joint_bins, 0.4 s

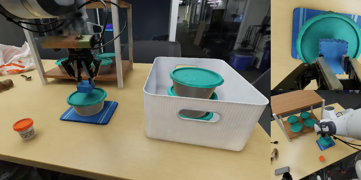R joints 9 -5 6 -139 0 135 -17, 457 127 117, 0 -1 -100, -54 84 -1, 36. Camera 174 -316 338, 71 54 -46, 59 -80 -2

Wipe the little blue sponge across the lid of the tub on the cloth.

147 131 153 126 132 133 182 0
